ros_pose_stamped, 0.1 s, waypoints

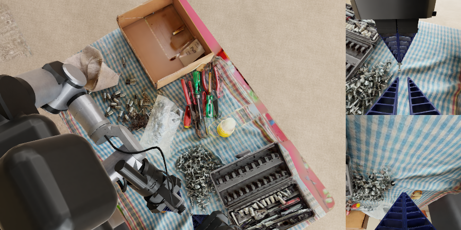R 240 -217 58, -13 43 -89, -95 -30 -1, 3. L 216 -167 75, 23 -72 -65, -95 -30 0, 18. Camera 221 -117 1274, 11 17 -98, 85 -53 0
right_pose: {position: {x: 0.2398, y: -0.2167, z: 0.0577}, orientation: {x: -0.786, y: 0.573, z: 0.184, w: 0.140}}
right_gripper: {position: 0.0027}
left_pose: {position: {x: 0.2158, y: -0.1674, z: 0.0750}, orientation: {x: 0.734, y: -0.535, z: 0.336, w: 0.247}}
left_gripper: {position: 0.0184}

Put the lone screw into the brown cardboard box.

right_pose: {position: {x: 0.2391, y: -0.2171, z: 0.0571}, orientation: {x: -0.787, y: 0.570, z: 0.190, w: 0.139}}
right_gripper: {position: 0.0000}
left_pose: {position: {x: 0.2190, y: -0.1690, z: 0.0759}, orientation: {x: 0.734, y: -0.535, z: 0.337, w: 0.246}}
left_gripper: {position: 0.0176}
